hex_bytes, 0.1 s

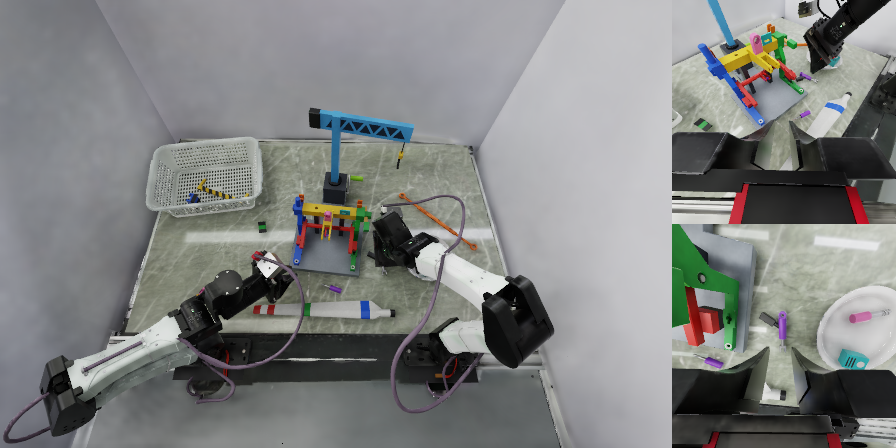R 165 884 404, -6 86 51, 99 1 10, 35. L -98 794 320, 74 22 64, 66 -1 -76, 25. Camera 952, 2 86 50, 100 -2 0

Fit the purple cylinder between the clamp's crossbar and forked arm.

7FB80280380080080094B800800800800800800B94
